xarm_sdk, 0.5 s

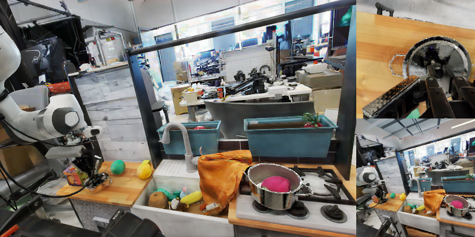R 575 247 54, -2 -2 -100, -21 98 -1, 17. Camera 172 -371 435, 86 41 -31, 36 -91 -18
arm.set_servo_cartesian([574.6, 247.4, 53.9, -179.3, -1.2, -167.9])
arm.set_gripper_position(165)

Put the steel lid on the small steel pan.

arm.set_servo_cartesian([578.8, 249.0, 51.6, -179.9, -0.1, -167.7])
arm.set_gripper_position(3)
